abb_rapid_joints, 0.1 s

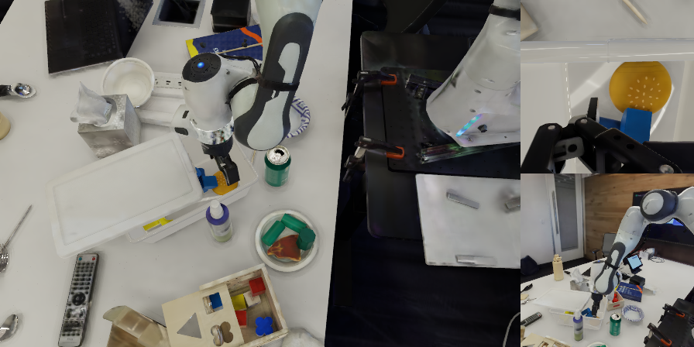R joints 2 49 8 -117 -8 164 -21, 537 125 62, -3 6 -100, -57 82 7, 88. Camera 410 547 894, 3 -45 -89, -100 -8 0
MoveAbsJ [2.4,48.7,7.9,-117.1,-7.7,164.2,-21.0], vmax, fine, tool0;
g_MoveTo 87.7;

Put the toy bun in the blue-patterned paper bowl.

MoveAbsJ [4.2,53.1,6.4,-113.5,-7.5,164.7,-19.7], vmax, fine, tool0;
g_MoveTo 88.0;
